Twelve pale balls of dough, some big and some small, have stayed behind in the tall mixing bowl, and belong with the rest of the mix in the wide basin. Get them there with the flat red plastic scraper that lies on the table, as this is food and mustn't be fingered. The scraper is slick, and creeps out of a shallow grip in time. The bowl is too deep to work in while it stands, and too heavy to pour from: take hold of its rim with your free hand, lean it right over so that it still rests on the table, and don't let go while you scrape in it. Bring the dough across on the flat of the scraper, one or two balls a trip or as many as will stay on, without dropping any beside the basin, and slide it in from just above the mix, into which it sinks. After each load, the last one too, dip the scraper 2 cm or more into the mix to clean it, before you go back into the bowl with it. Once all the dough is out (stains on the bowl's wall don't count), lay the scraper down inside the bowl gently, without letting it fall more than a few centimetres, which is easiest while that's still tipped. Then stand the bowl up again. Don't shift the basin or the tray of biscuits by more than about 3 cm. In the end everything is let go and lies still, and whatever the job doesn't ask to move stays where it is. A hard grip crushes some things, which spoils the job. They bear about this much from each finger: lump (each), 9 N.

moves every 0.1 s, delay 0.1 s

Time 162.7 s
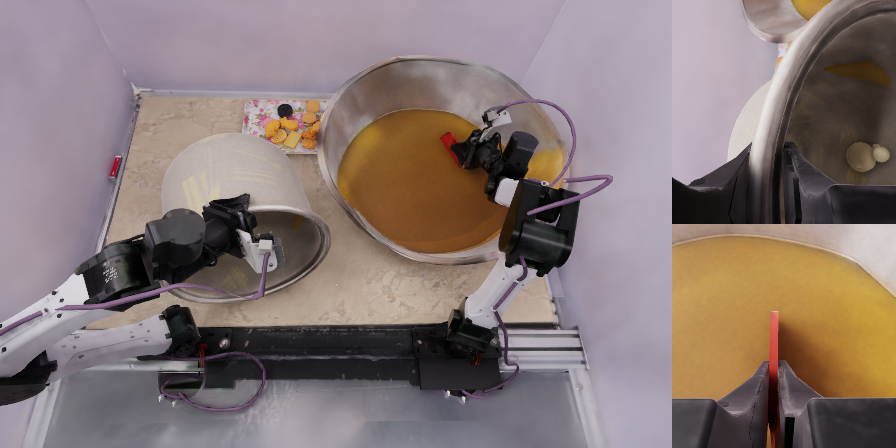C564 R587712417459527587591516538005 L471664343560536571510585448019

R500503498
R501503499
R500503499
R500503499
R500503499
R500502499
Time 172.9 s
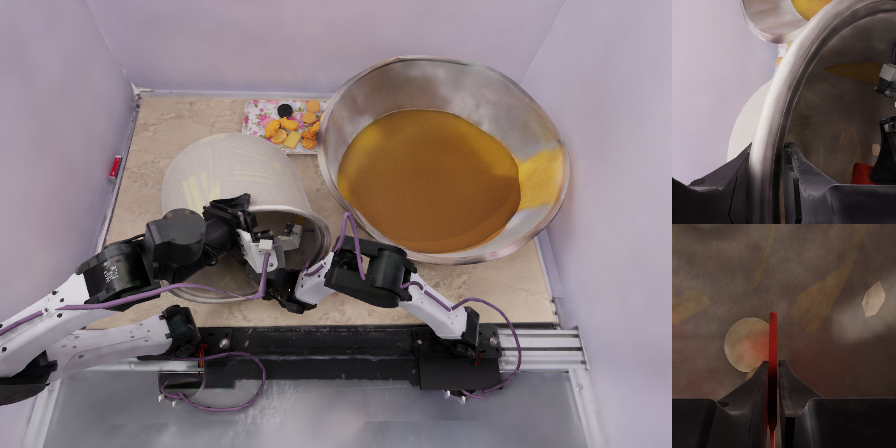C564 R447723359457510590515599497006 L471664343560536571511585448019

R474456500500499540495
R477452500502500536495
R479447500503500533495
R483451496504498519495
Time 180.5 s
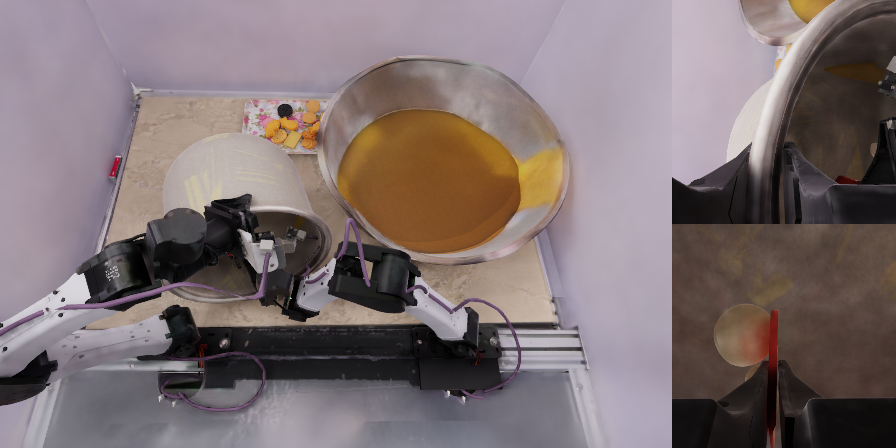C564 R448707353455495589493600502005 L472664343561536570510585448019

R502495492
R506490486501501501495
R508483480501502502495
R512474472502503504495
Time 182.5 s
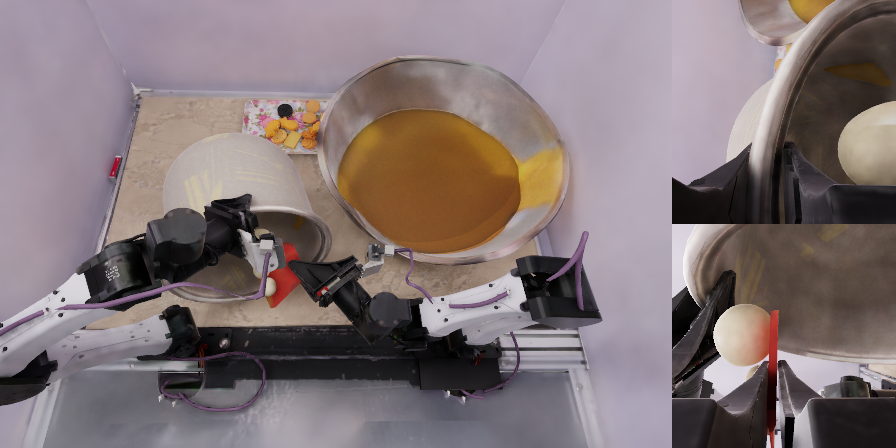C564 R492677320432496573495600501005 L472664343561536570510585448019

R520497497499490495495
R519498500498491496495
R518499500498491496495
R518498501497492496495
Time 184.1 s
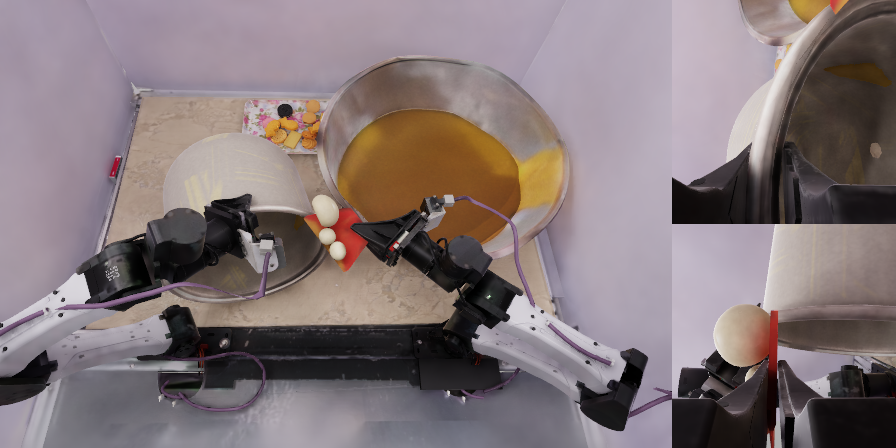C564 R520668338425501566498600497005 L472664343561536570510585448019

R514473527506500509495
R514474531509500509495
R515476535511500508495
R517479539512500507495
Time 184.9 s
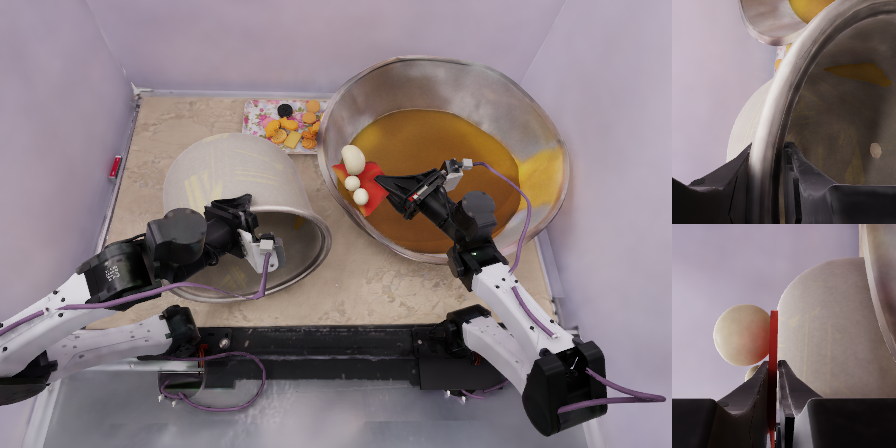C564 R532672365431499573495600497005 L472664343561536570510585448019

R520483532513498504495
R520483533513498503495
R521482535513499503495
R523484537514499502495
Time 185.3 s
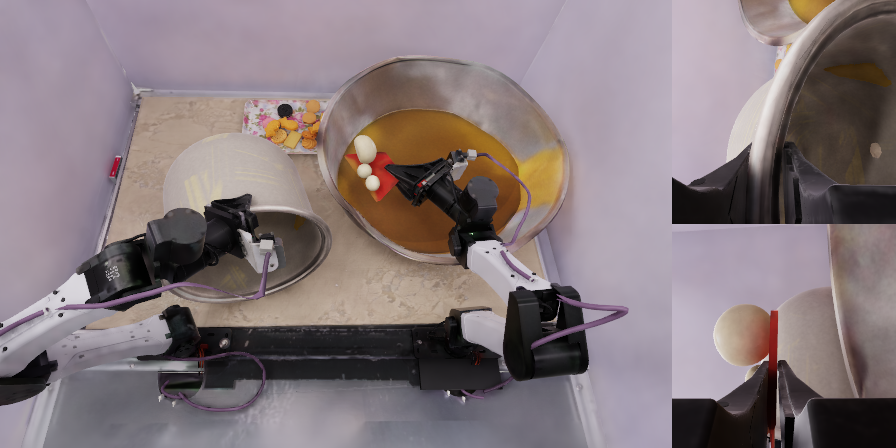C564 R540679378431500573494600495005 L472664343561536570510585448019

R525488538514500502495
R528496540513501501495
R530500541513502500495
R533504542511503500495
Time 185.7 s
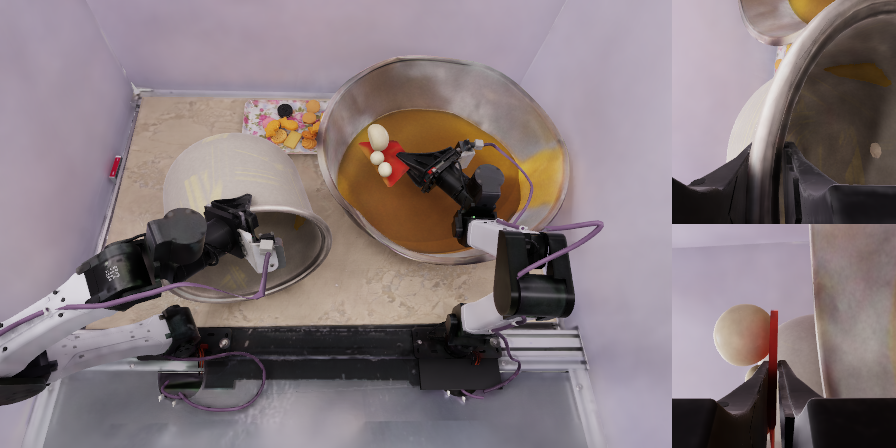C564 R548687391433498574493600496005 L472664343561536570510585448019

R534507542509503499495
R535511541507504499495
R536515541505504499495
R533515536505504499495
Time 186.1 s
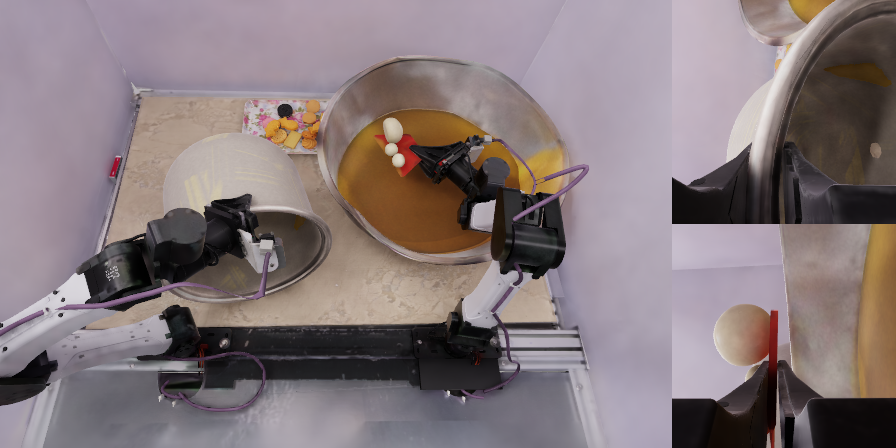C564 R559697403435499576493600495005 L472664343561536570510585448019

R531515533504505498495
R524507526505504498495
R519501522507503498495
R513494516508502497495
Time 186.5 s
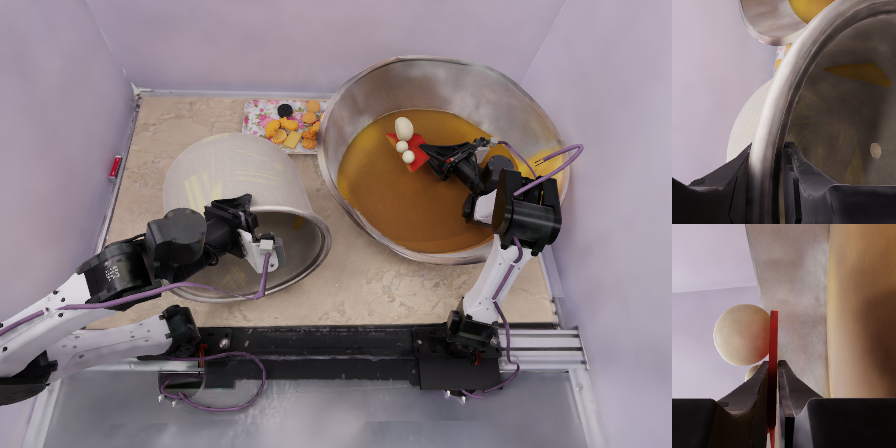C564 R566706410438502579492599492005 L472664343561536570510585448019

R509490511508502497495
R507486507507502498495
R506485507507502498495
R506485507507502498495
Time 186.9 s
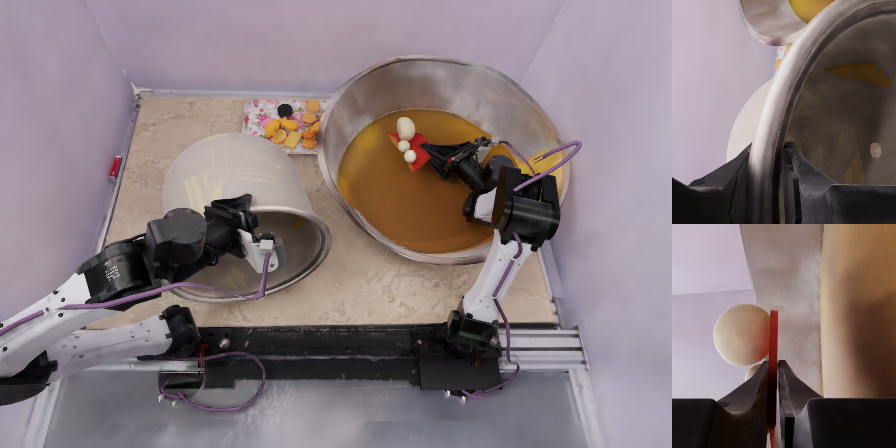C564 R567707411438501579493599493005 L472664343561536570510585448019

R506485507507502498495
R506486506506502498495
R505490505504501499495
R503494503
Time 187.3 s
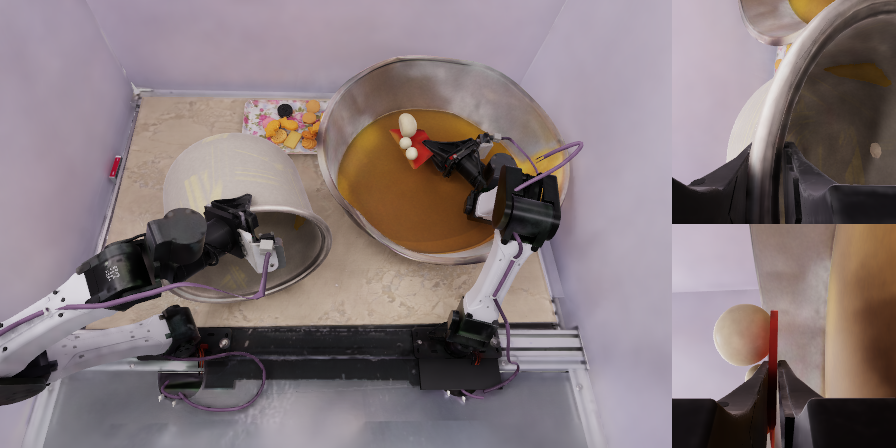C564 R568704413439498579494600497005 L472664343561536570510585448019

R501496501
R499498500
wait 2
R511505505497500495495
R523511511494500491495
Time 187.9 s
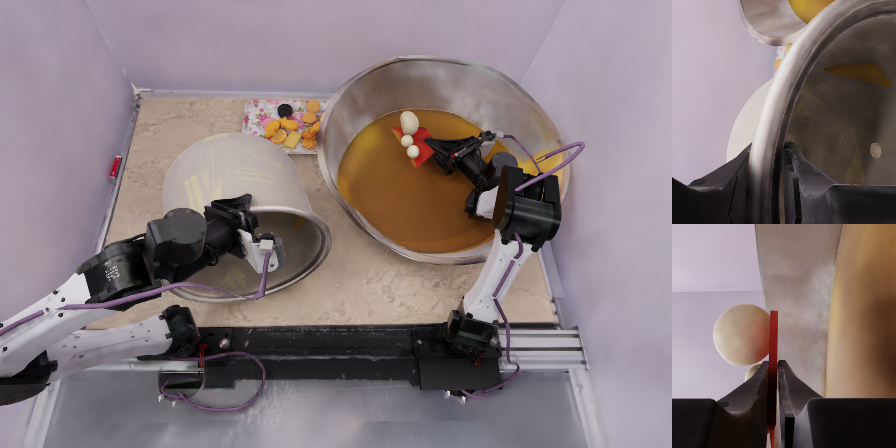C564 R569704413439498579495600498005 L472664343561536570510585448019

R542516519494500480495
R555519522494499471495
R550516516498496464495
R539515506502493460495
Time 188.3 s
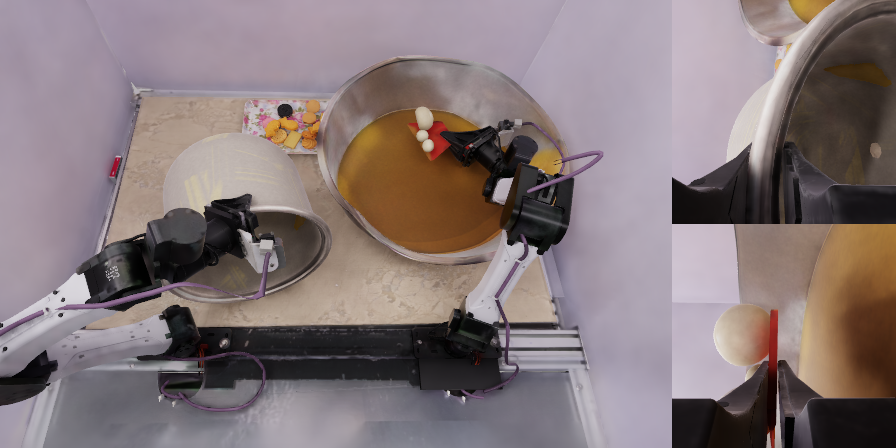C564 R586704423444512582519598499005 L472664343561536570510585448019

R518514495505490460495
R506512489508489460495
R502509488512489460495
R503505489515490459495
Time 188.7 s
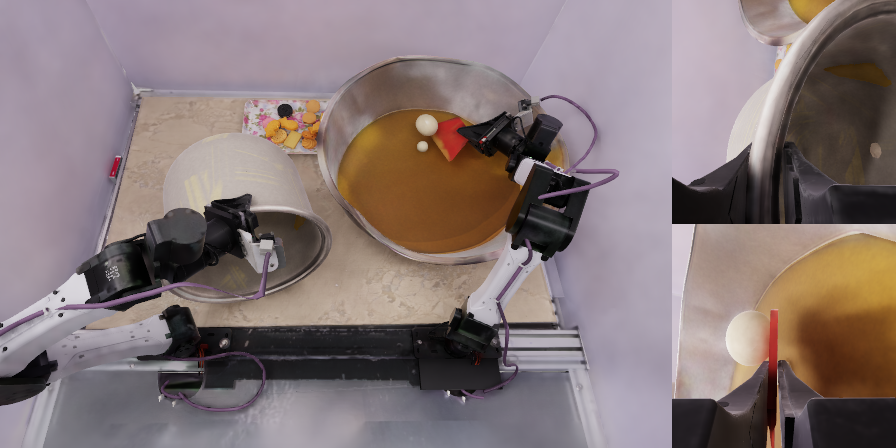C564 R592705423446526580555583510005 L472664343561536570510585448019

R506505491518491458495
R508507491519492458495
R507516490519494460495
R504527486517494462495
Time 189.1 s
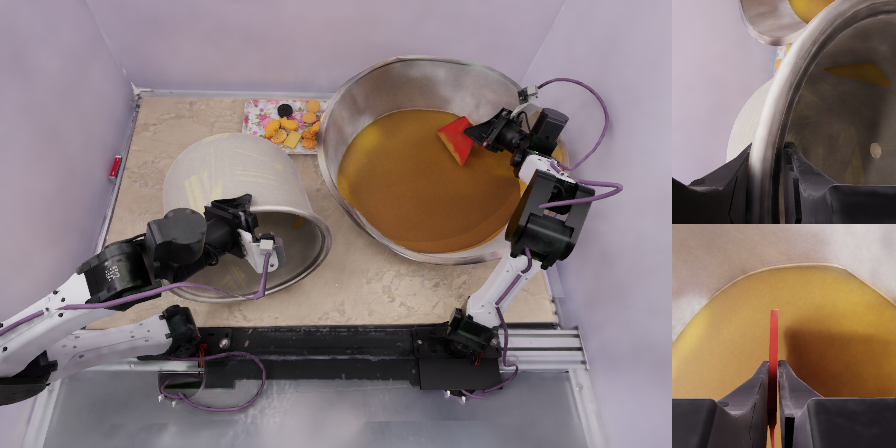C564 R596702422453529583582549529005 L472664343561536570510585448019

R501534486513495469495
R500531490511496473495
R497520495508497482495
R495511497505497489495
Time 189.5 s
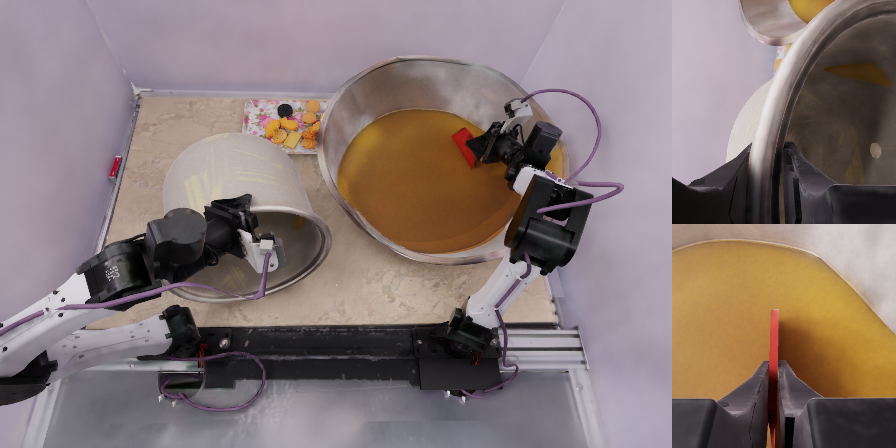C564 R598711419459532585591522535005 L472664343561536570510585448019

R493505497503497494495
R492505496500498497495
R491507494
R490508494
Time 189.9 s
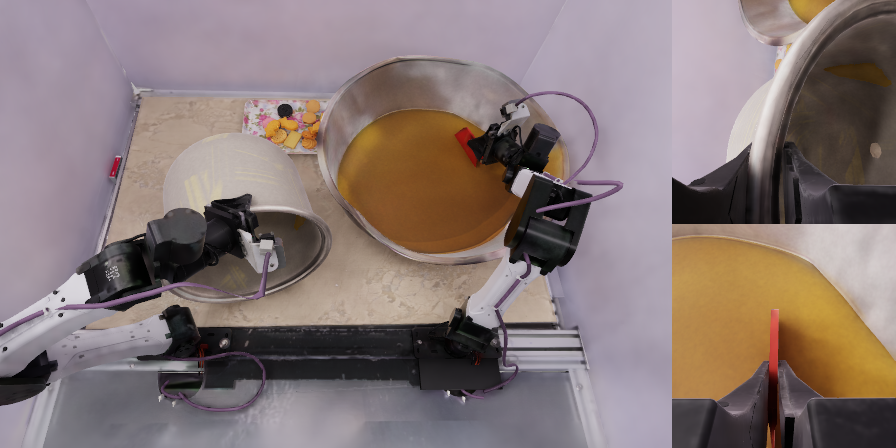C564 R599710419460530587592516537005 L472664343561536570510585448019

R491508494498498501495
R493506495
R497504497
R499501499
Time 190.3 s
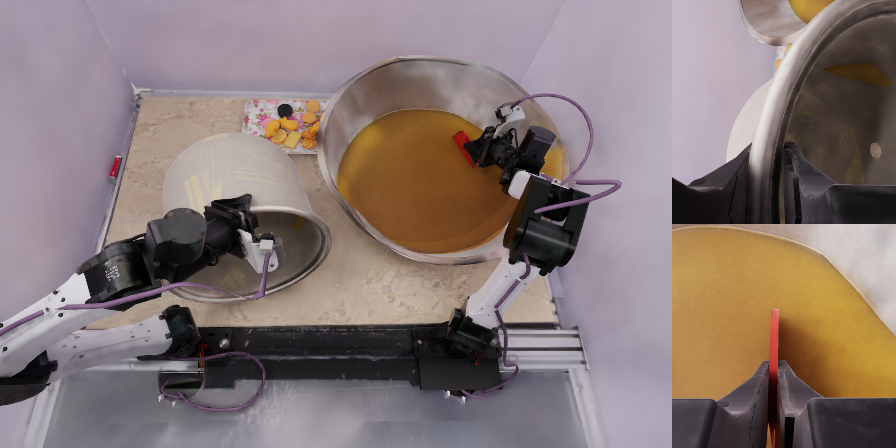C564 R596712418459532586591516537005 L472664343561536570510585448019

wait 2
R498486499
R498472498
R486456488498500499495
R474445479496500497495
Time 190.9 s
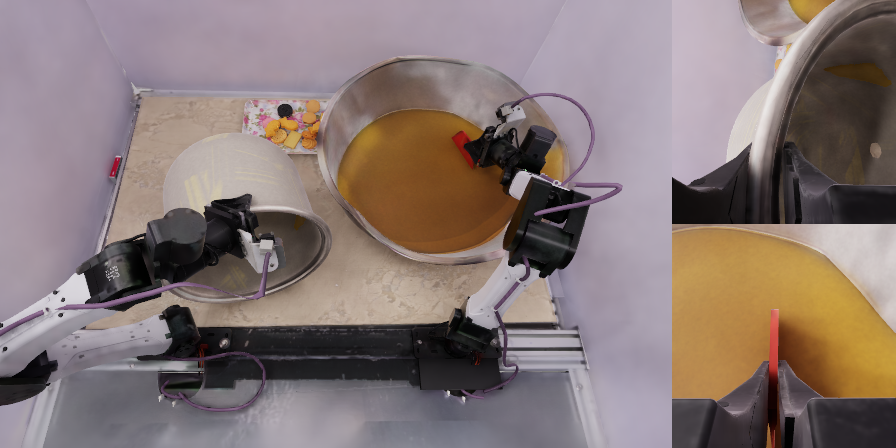C564 R595708416459532585591517537005 L472664343561536570510585448019

R459445467493501494495
R451453458489503492495
R451468450486505492495
R454481445482507492495
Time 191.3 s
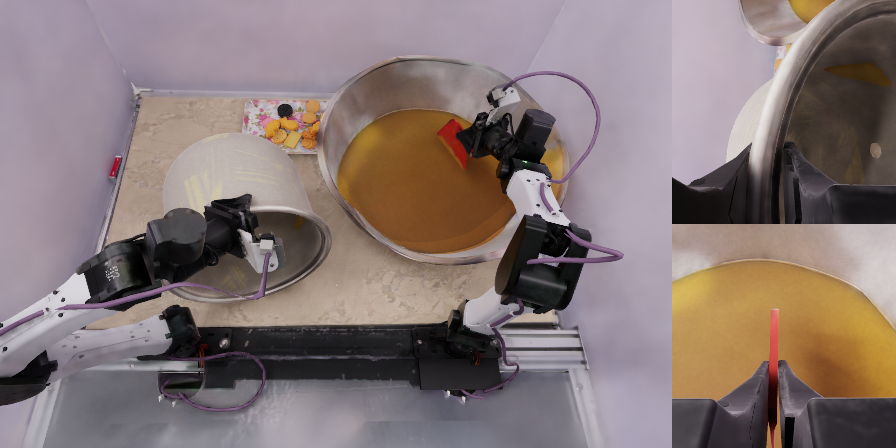C564 R578686406459534584591509541005 L472664343561536570510585448019

R458489441481508492495
R460491439481508492495
R463488438483508493495
R465482438486509494495
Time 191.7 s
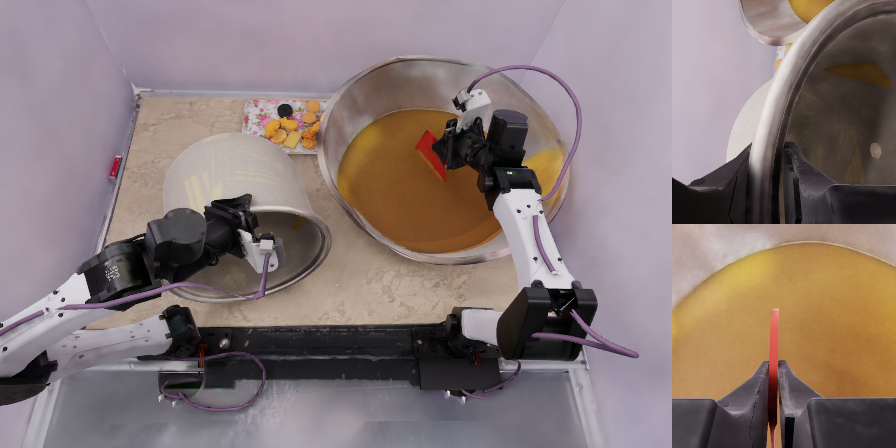C564 R559678387461546580591506541005 L472664343561536570510585448019

R468480437488509496495
R470480436488509497495
R472483436489509498495
R474484436489509499495
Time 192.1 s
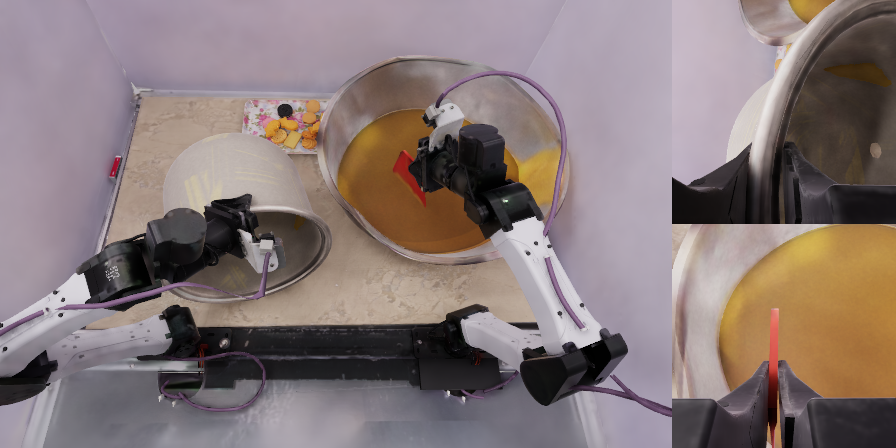C564 R543668366459551576589506545005 L472664343561536570510585448019

R474490435489508500495
R475492436489509501495
R473501439490510502495
R471507442491512502495
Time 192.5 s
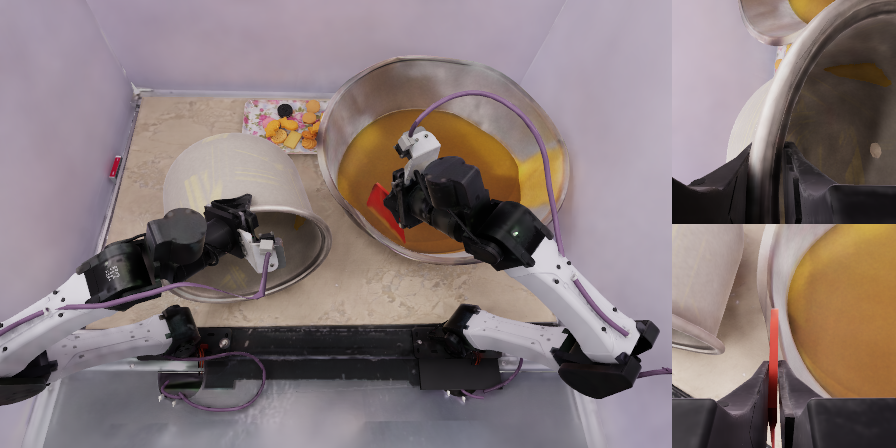C564 R528663341450555567585513552005 L472664343561536570510585448019

R466521451494516502495
R461527460498520503495
R453538477504525504495
R448546490510529506495
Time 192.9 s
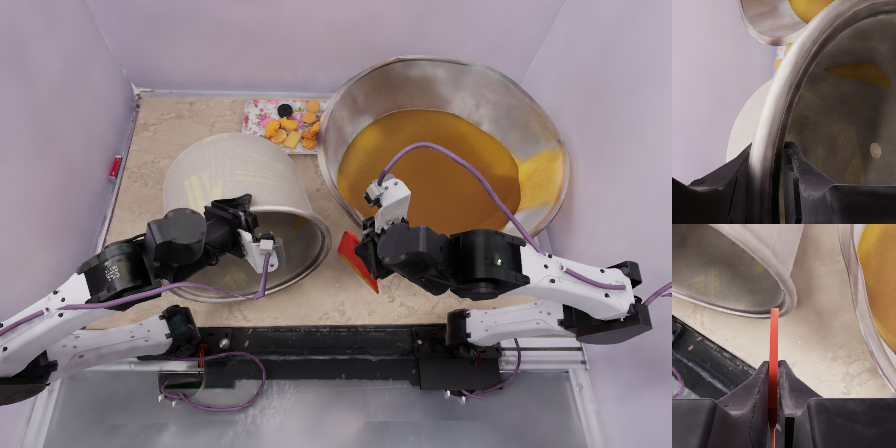C564 R513669320449558564584519550005 L472664343561536570510585448019

R445552507516532508495
R441549518521532512495
R440544531524531516495
R440543538525529517495
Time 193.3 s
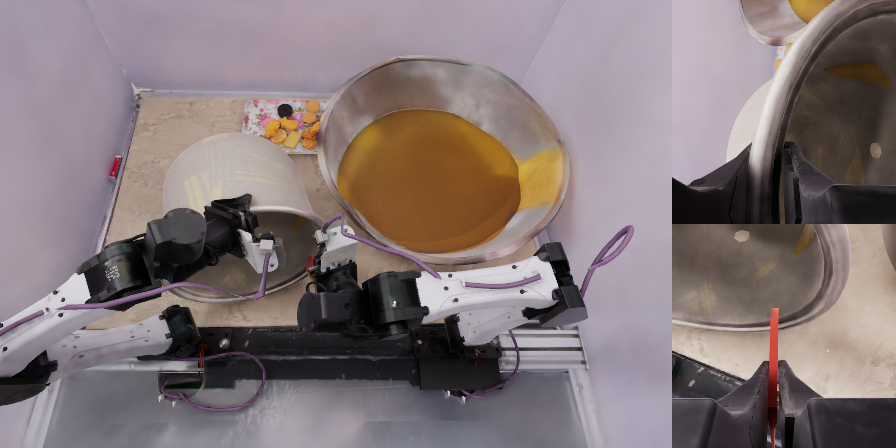C564 R495690320466549580594514531005 L472664343561536570510585448019

R444541547523527517495
R447539555521526516495
R456534567516526517495
R460530571513524517495
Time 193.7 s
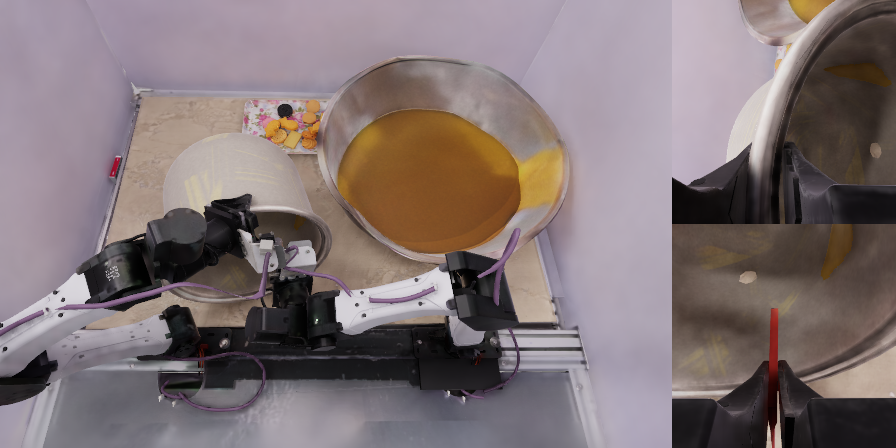C564 R479708332480533592597520514005 L472664343561536570510585448019

R466518568508519518495
R472512564505515517495
R481508552503511513495
R485508543502508510495
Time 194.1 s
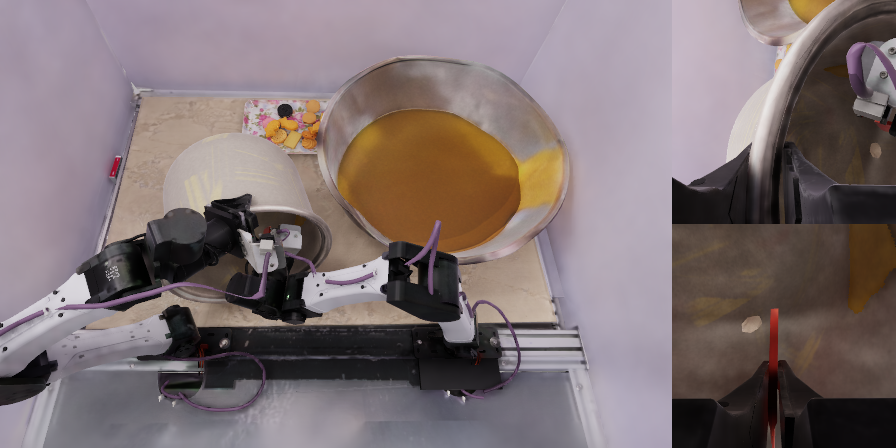C564 R471715351490527596593536500005 L472664343561536570510585448019

R490508527501505505495
R494507516501503502495
R497506509
R499506508501503498495
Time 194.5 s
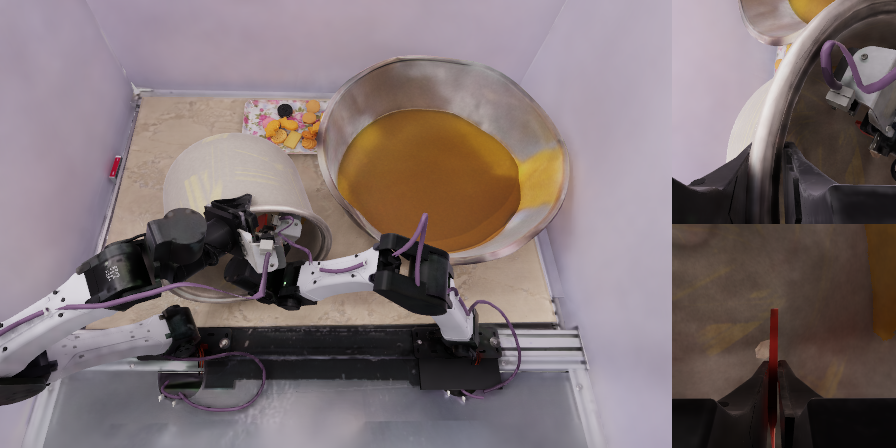C564 R468715355489526596591542499005 L472664343561536570510585448019

R501507508501503497495
R501507508501503496495
R503507507501503496495
R505506506501503496495
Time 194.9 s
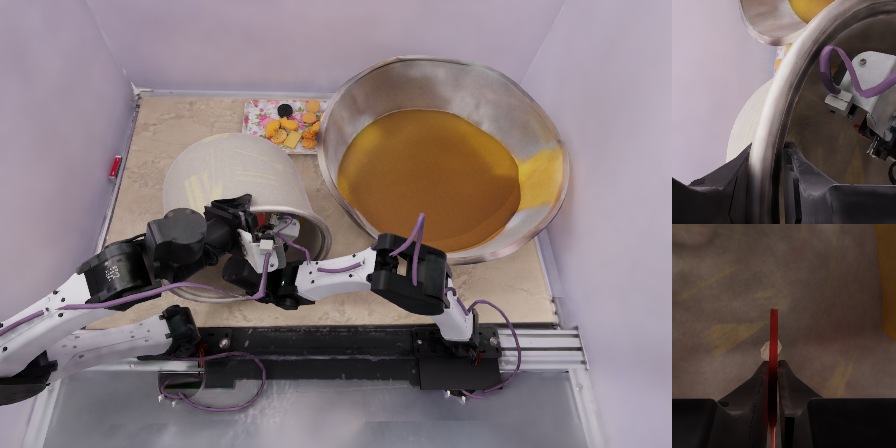C564 R467716356490526596591542498005 L472664343561536570510585448019

R506503504501502497495
R505500502
R503499501
R503499501
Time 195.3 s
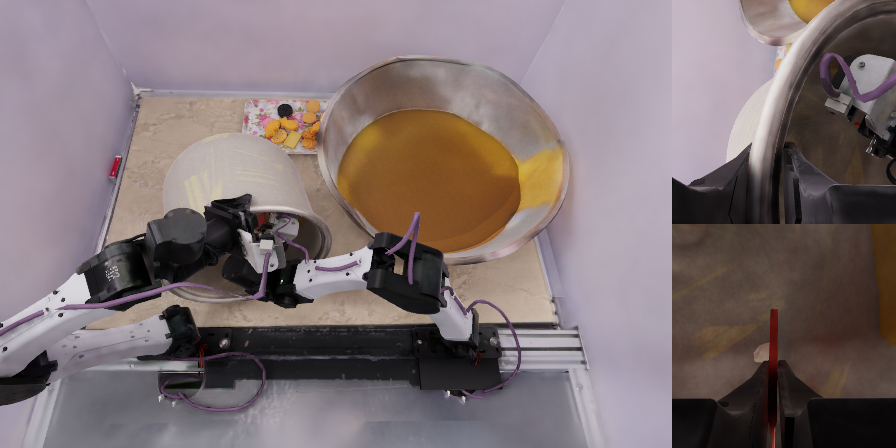C564 R468717357491526596591540497005 L472664343561536570510585448019

R502499500
hold
hold
hold
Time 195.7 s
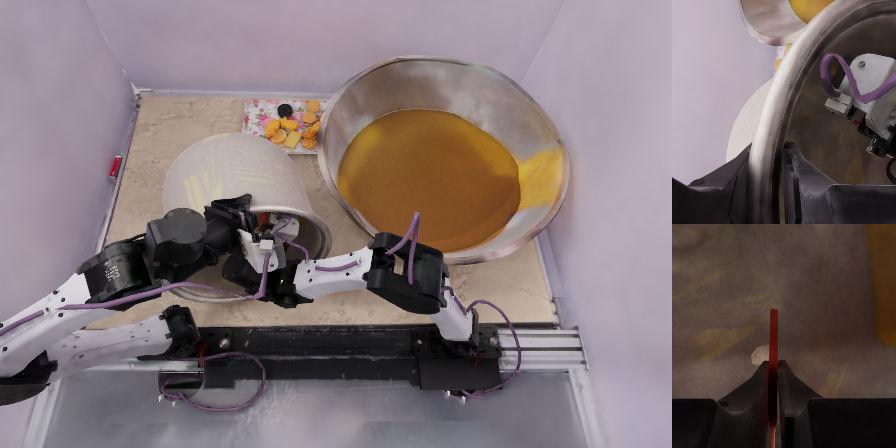C564 R468717357492525597592540497005 L472664343561536571510585448019

hold
R500502500500501502495
R500506500500501504495
R500510501500503507495
R500515501499503510495
R500518501499504510495
R500518501499503510495
R502515501500503508495
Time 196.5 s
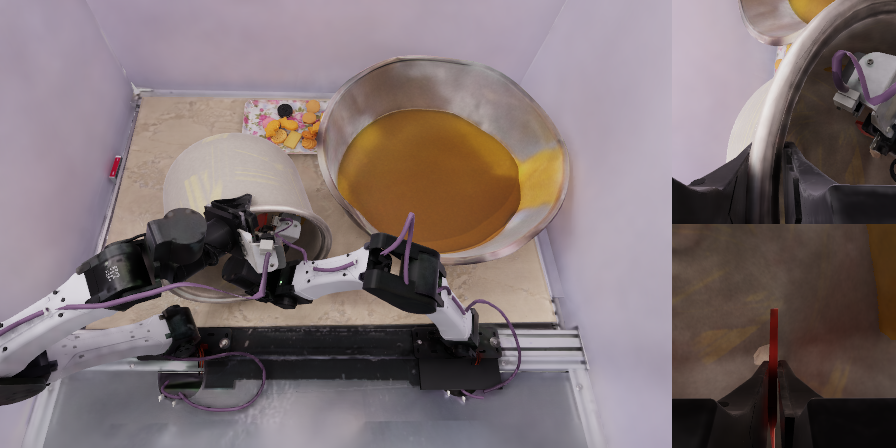C564 R468719357493525597589545495005 L472664343561536571510585448019

R502511501500502506495
R503508500500501504516
R503508500500501503516
R504508500500501502514
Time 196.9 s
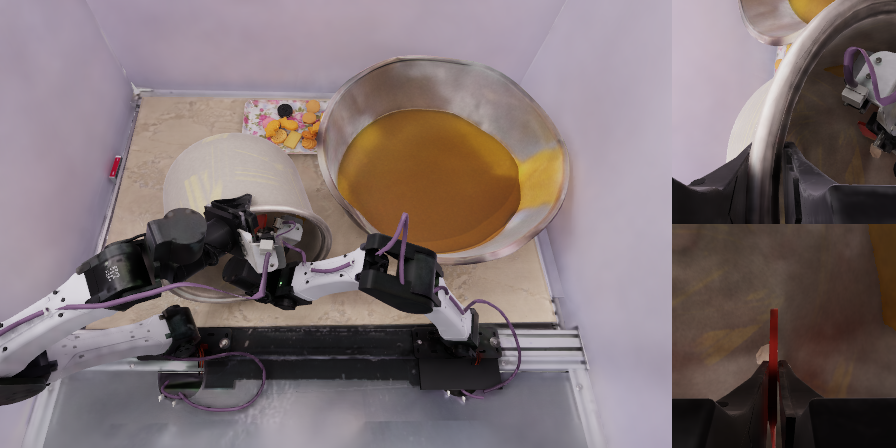C564 R467720358493524597587549494019 L472664343561536571510585448019

R504508500
R503508500
R502506500
R501503500
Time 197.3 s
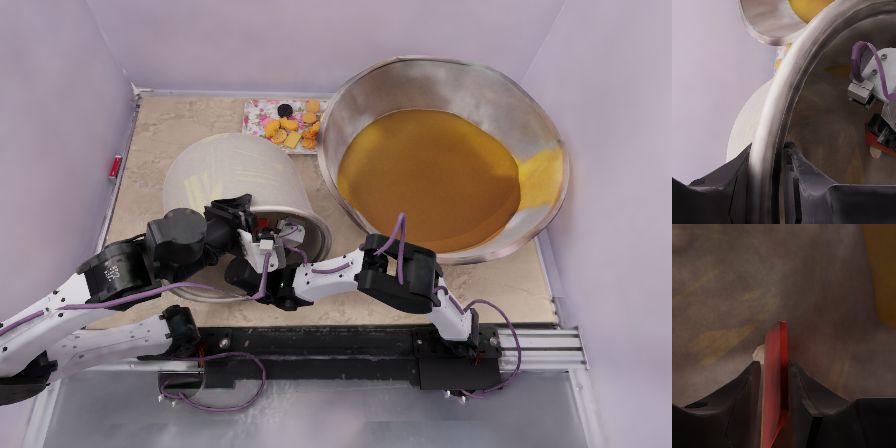C564 R468722358494524597587550493020 L472664343561536571510585448019

R504497494
R506492489
R512486477
R516478467
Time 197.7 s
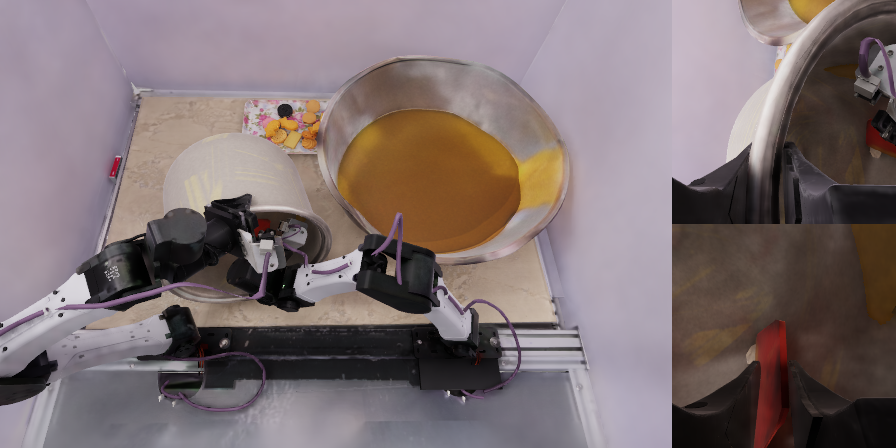C564 R470723357495525597587549492020 L472664343561536571510585448019

R517469457500496501500
R517465454500494502500
R516471464500495501500
R516478470500494500500
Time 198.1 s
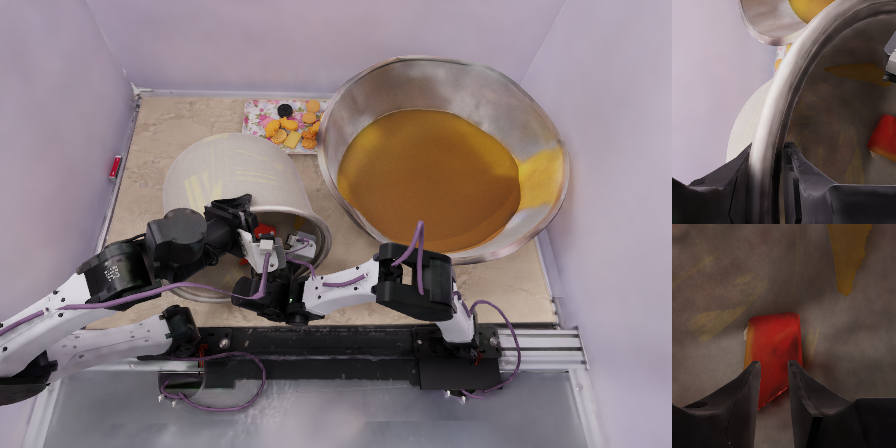C564 R475717345490525596586551496020 L472664343561536571510585448019

R515485473500492499500
R515487473501491498500
R509484474501491500500
R501482479501492501500
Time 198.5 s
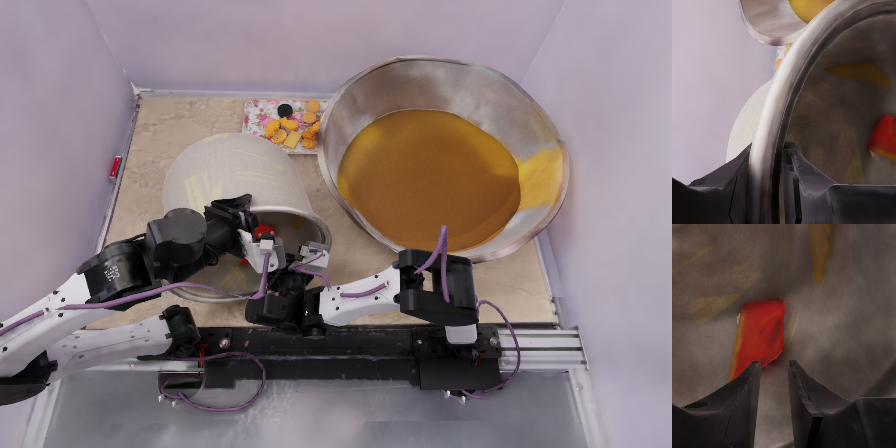C564 R480717339485525596587549500020 L472664343561536571510585448019

R500483482500492501500
R501485485500492501500
R501487484500491500500
R499487483500490500500
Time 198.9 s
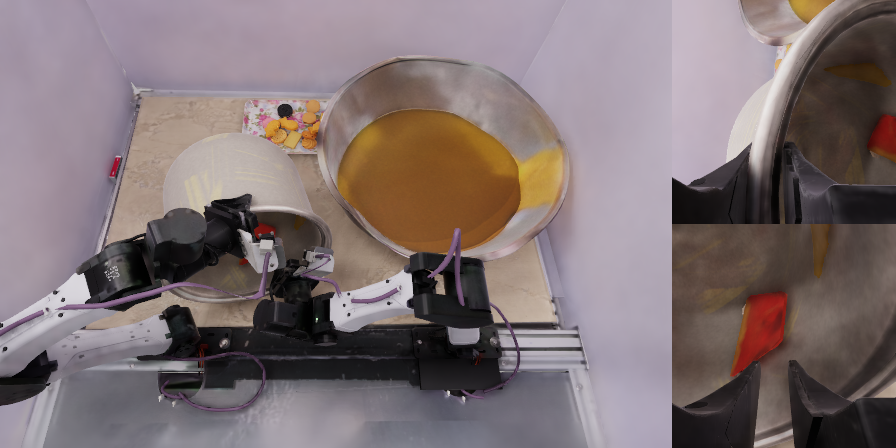C564 R482715336482524595587549504020 L472664343561536571510585448019

R497487482499489501500
R496488482499489501500
R495489485499490501500
R493489487499492501500
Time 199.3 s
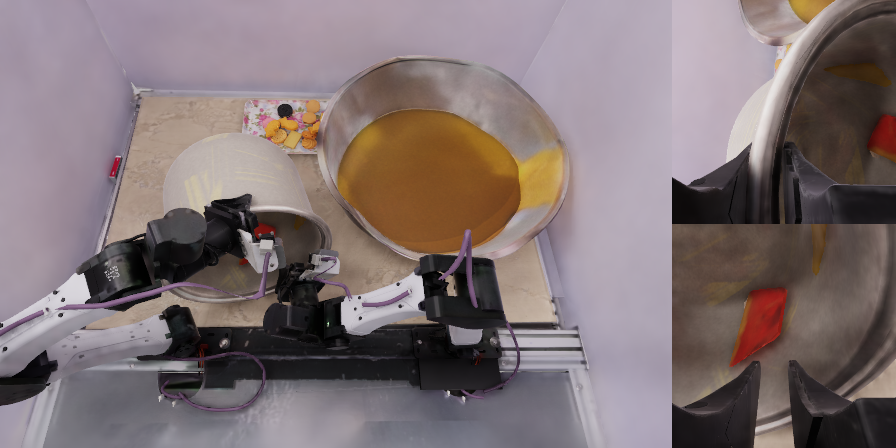C564 R484714334477523594587549509020 L472664343561536571510585448019

R493491489498493500500
R493491489498494500500
R494491489498494500500
R494491490499494500500
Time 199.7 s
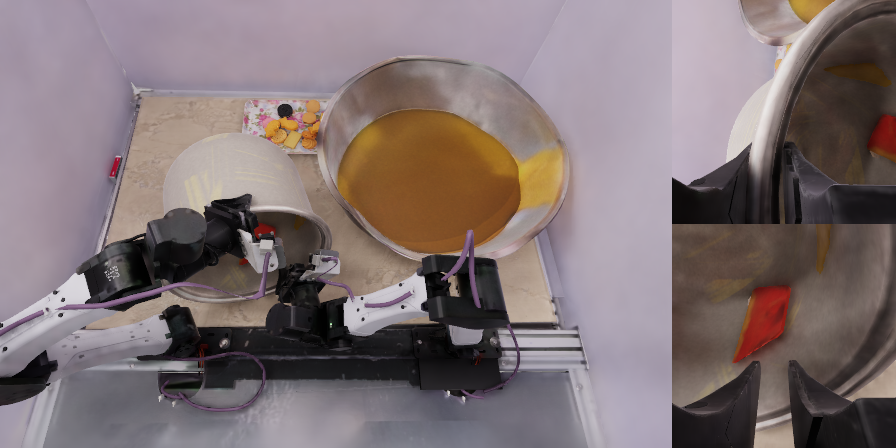C564 R483714333475524594586550511020 L472664343561536571510585448019

R495492491499495500500
R497496495499497499500
R499500498
hold
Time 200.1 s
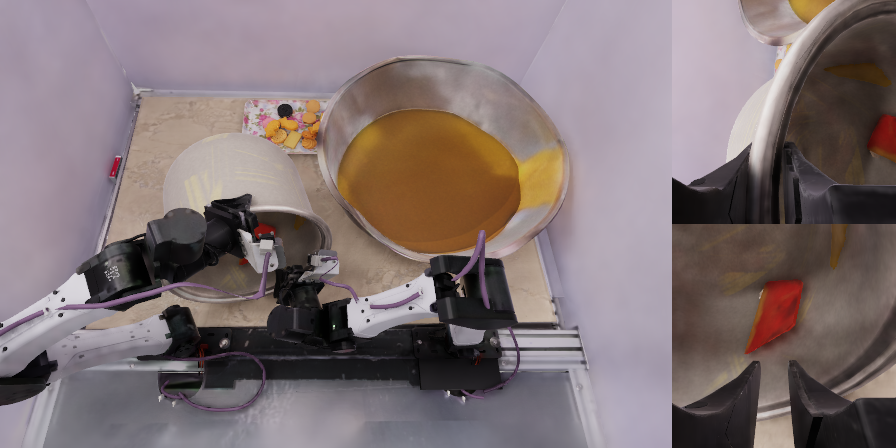C564 R482712331471525592585550514020 L472664343561536571510585448019

hold
hold
hold
hold
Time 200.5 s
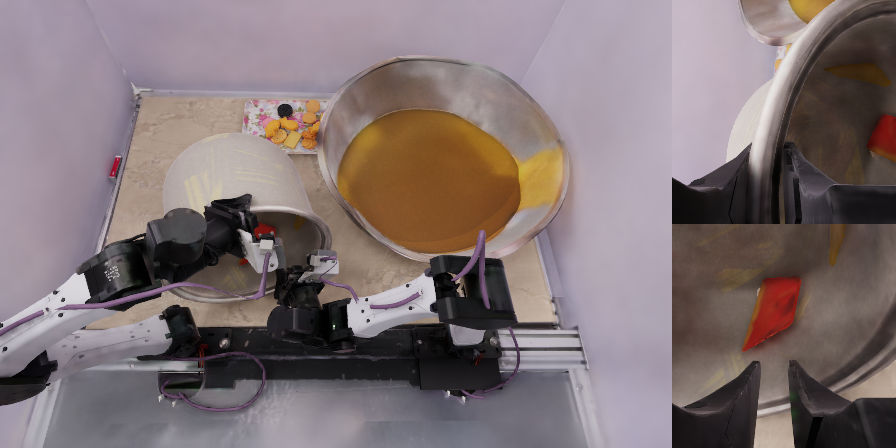C564 R482712331471525592586549514020 L472664343561536571510585448019

R499498500
R498498500
R503492497500499500500 L500496499
R508486493499497500500 L500492499
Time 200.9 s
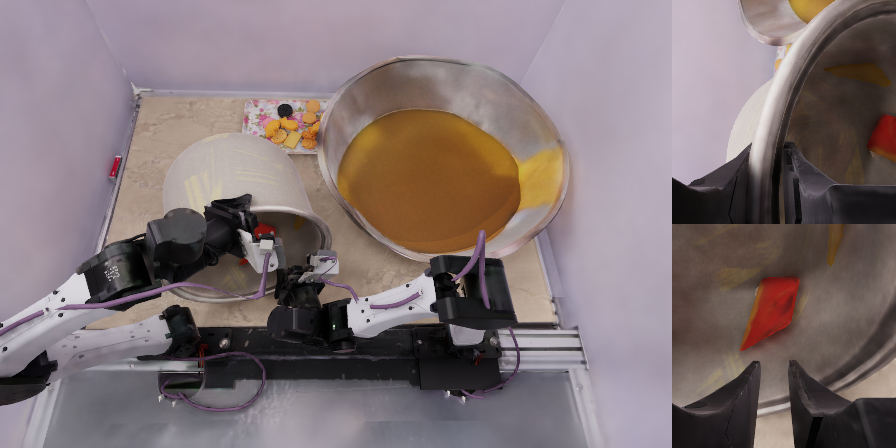C564 R482712331471525592586548514020 L472664343561536571510585448019

R517476486499494498500 L497490503498501499490
R524471481498491497500 L494488507497501499490
R524482484498492494500 L495487506497502498490
R528490484499491491500 L496488507496504498490
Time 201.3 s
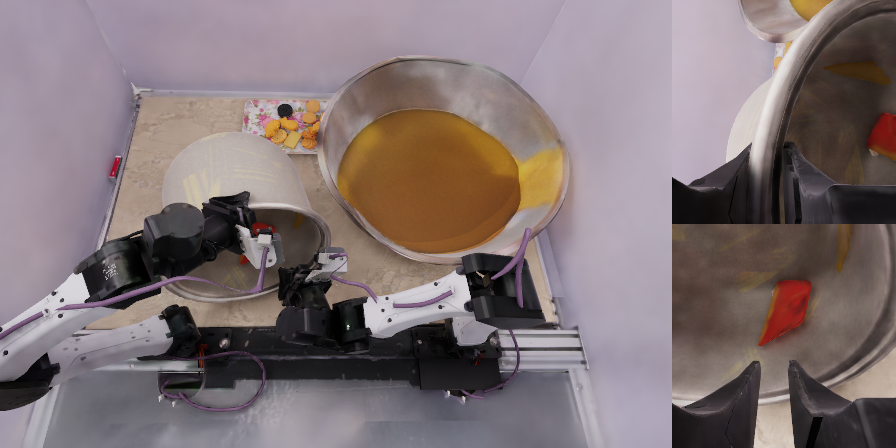C564 R486699326463525590582553519020 L470663345560537571513583446018

R531496484499490487500 L498489506496506499490
R532496482499489487500 L499489507495507498490
R534489481499487488500 L499488508495508498490
R535489481500487488500 L501488508494509498490
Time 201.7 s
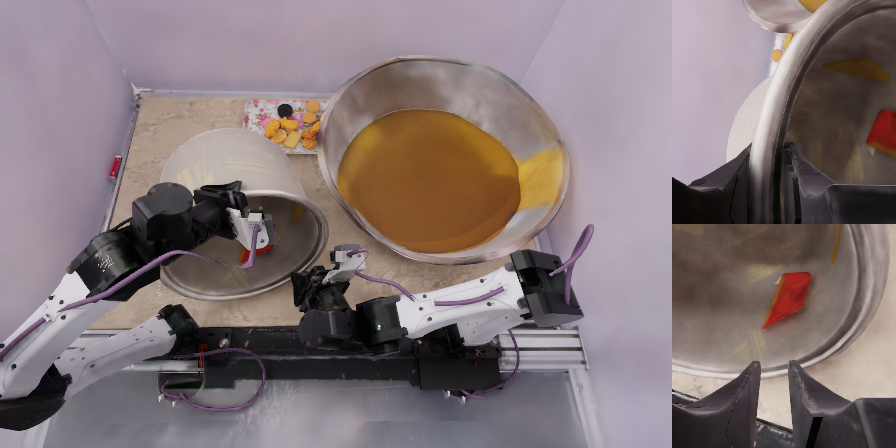C564 R493692321456528585582551526020 L467661349559539570516580442018

R529498485500489488500 L503490505495510499490
R525504487501490488500 L504491505495510499490
R521507490501491488500 L503491506495510498490
R515510492501493489500 L501490510494509497490
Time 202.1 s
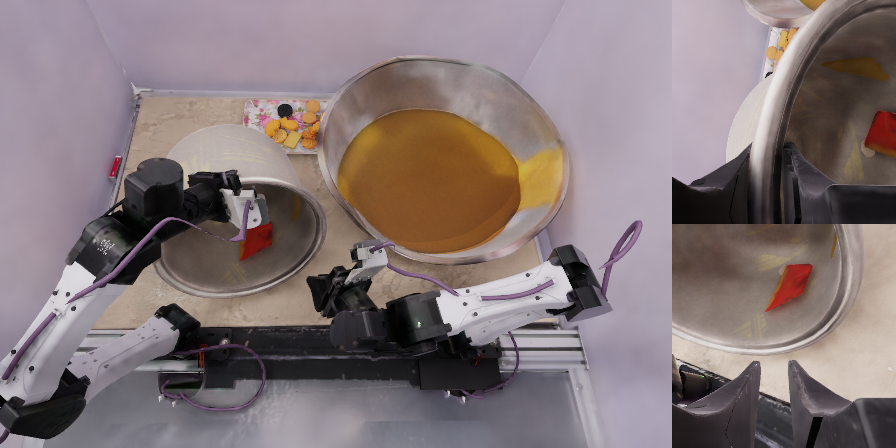C564 R500686316448531580581548534020 L465660354560543567518575436018

R510511495501496491500 L500490513493508496490
R504513498501498493500 L501491514492508496490
R501512498501498494500 L501492514492507496490
R500511498501499496500 L501494515492506495490
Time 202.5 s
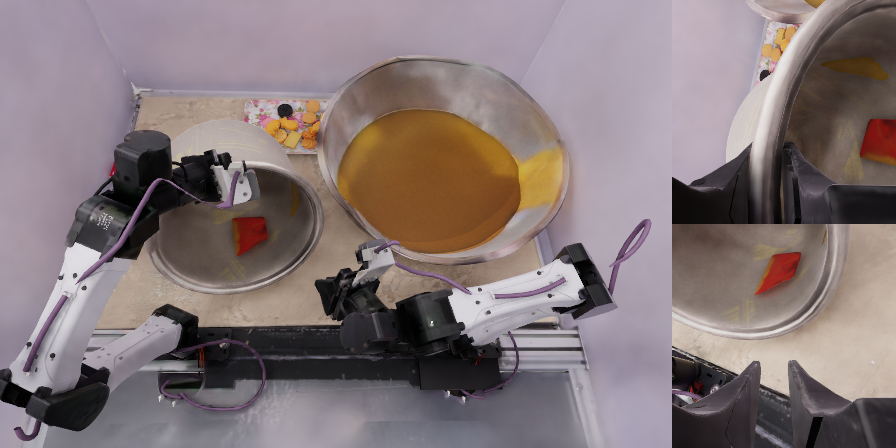C564 R503686315447532579582545536020 L462658360561545565521570432018

R499510499501499496500 L500495515491506495490
R500509499501499496500 L499496517491505494490
R500508500501499497500 L498497519490503493490
R501506500 L497499520489502493490
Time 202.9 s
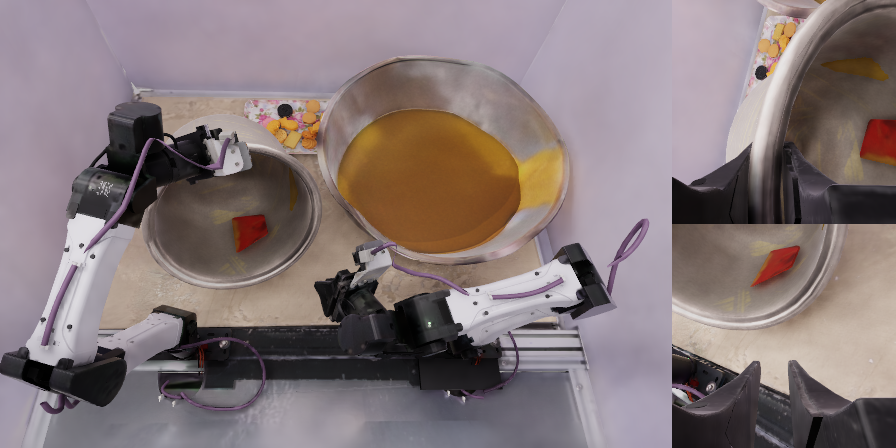C564 R502687315447533578582543537020 L459656367561548563525564427018

R501504500 L496500521488500492490
L493501524487498491490
R499498500 L491502525487496490490
R499498500 L489504524486494490490
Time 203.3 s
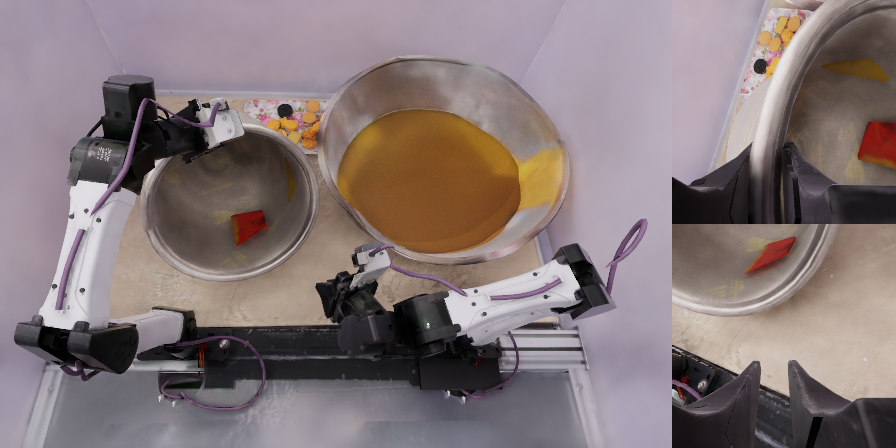C564 R503689315448534578583540538020 L455655378560550563535555424018

R499498500 L488505524485492489490
L486506523485491489490
L487507520486491488490
L491507513488493489490
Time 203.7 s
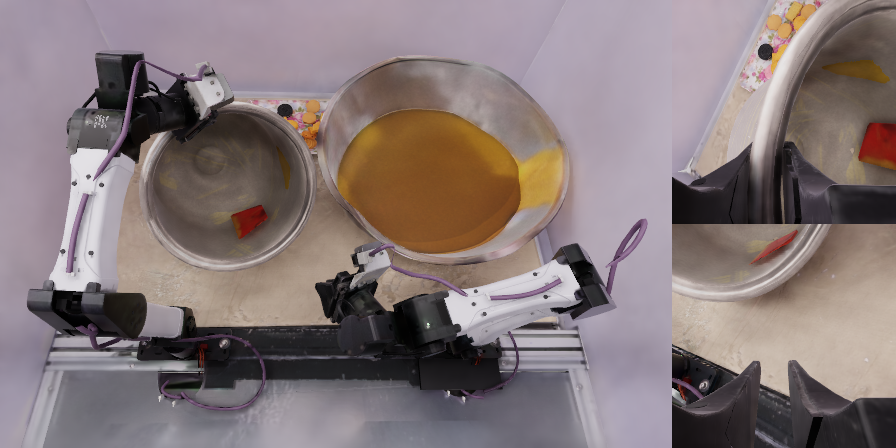C564 R503688315448534578583541538020 L449656387555552565546546424018

L494508508489495490490
L496508507489495490490
L496509507489495490490
L497509506489496490490
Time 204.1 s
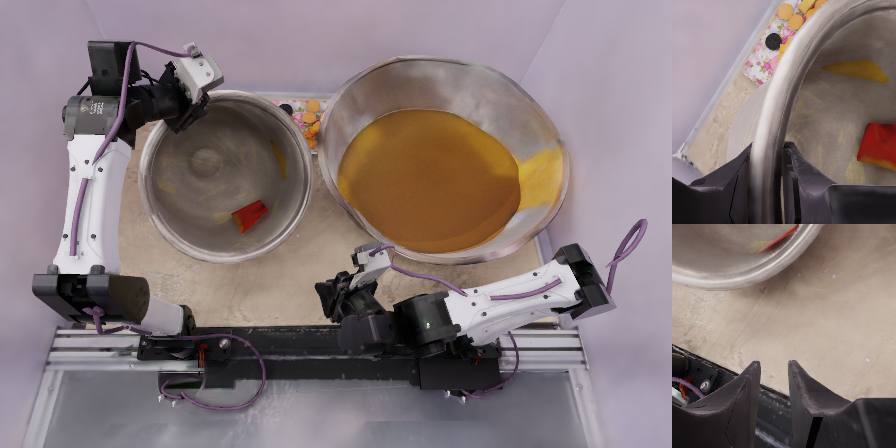C564 R503688315447534578583541538020 L444656392551553568556540427018

L499510503490497491490
L500510502490498491490
L500511501491498491490
L500511501490498491490
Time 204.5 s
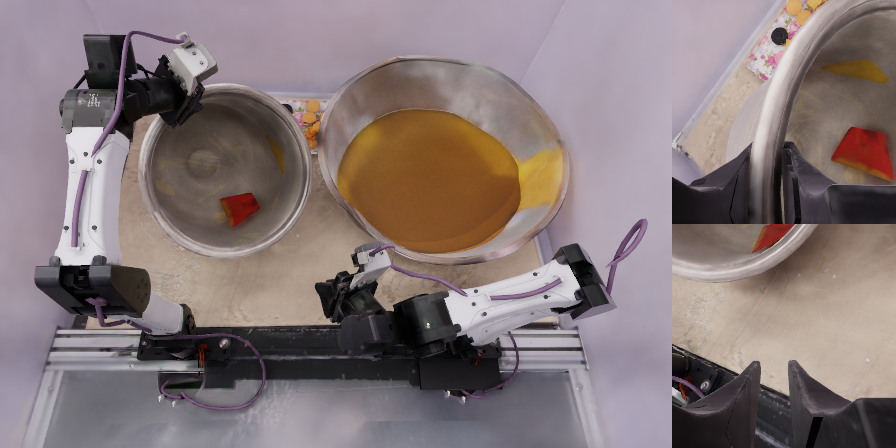C564 R503688315447534578583541538020 L442656394549553569560537429018

L500511501490498491490
L502511500491499492490
L505511498492501493490
L507511496492502493490
